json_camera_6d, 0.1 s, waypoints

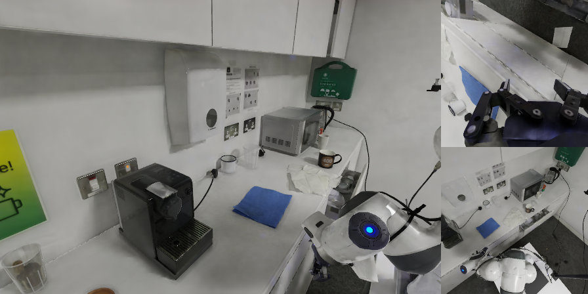R 296 353 689, 3 57 82, -20 81 -55, 88. Camera 590, 0 -93 -36
{"arm": {"position": [0.296, 0.353, 0.689], "rotation": [0.979, 0.146, -0.139, -0.200, 0.809, -0.553], "gripper": 0.088}}

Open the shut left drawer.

{"arm": {"position": [0.277, 0.378, 0.695], "rotation": [0.996, 0.088, 0.009, -0.075, 0.892, -0.445], "gripper": 0.088}}
